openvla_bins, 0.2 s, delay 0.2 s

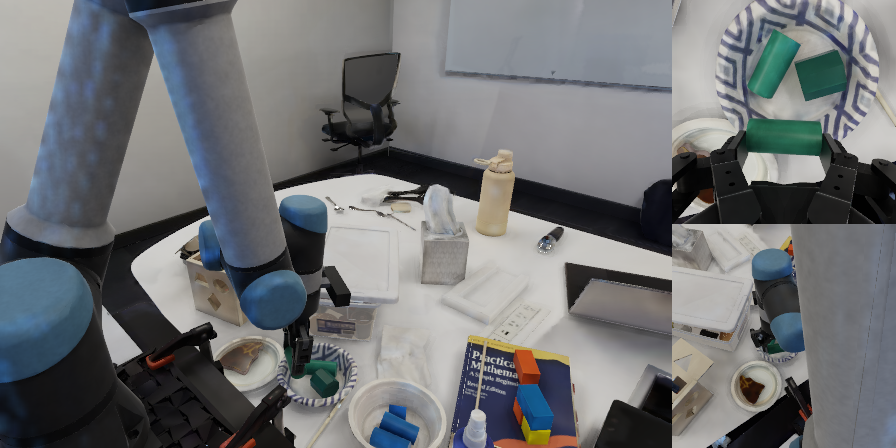R -78 239 786, -10 90 41, 31 42 -85, 57. Camera 641, -3 -90 -44

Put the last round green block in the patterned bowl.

127 127 128 128 128 129 135
